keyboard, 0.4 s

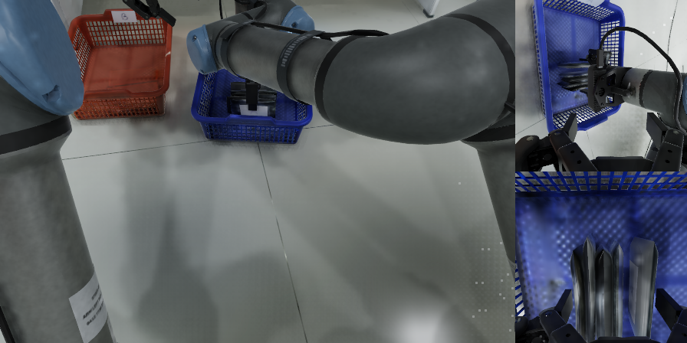R 2 663 724, 0 100 2, 5 -2 100, 88. L -135 428 717, 71 71 -3, 71 -71 -2, 78. Camera 703, 1 80 60, 100 -2 0

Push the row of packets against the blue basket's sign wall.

R> f1 k1 x11
